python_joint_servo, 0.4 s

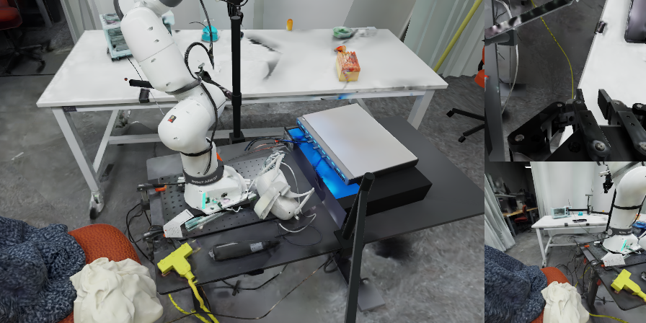R joints 139 -29 90 -102 35 105 38, 264 553 383, 0 13 -99, -7 99 13, 25. Camera -73 -768 888, 20 71 -68, 96 -27 0
arm.servo_j([2.428, -0.504, 1.563, -1.773, 0.609, 1.839, 0.668])
arm.gripper.move(0.025)

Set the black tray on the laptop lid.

arm.servo_j([2.502, -0.558, 1.577, -1.752, 0.654, 1.821, 0.786])
